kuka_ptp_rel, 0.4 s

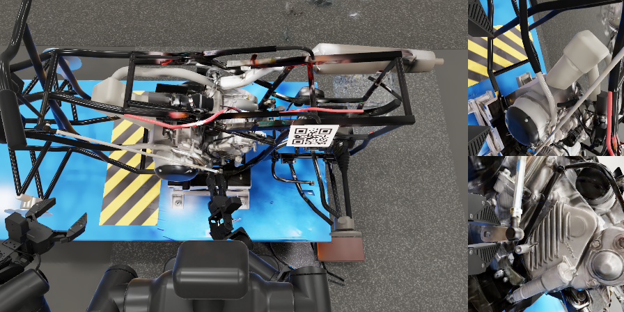R joints 1 -8 51 -80 -41 -30 -30, 449 24 322, 94 18 -29, -2 -83 -56, 25. L joints 37 25 81 -147 26 64 -74, 264 443 618, 74 -32 -59, -40 -92 -2, 108. Camera 70 -50 1626, 33 0 -94, 0 -100 0

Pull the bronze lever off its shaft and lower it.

R: PTP_REL {A1 -2.78, A2 -1.35, A3 4.52, A4 1.32, A5 -3.36, A6 -4.03, A7 -2.35}
R: GRIP(42.4)
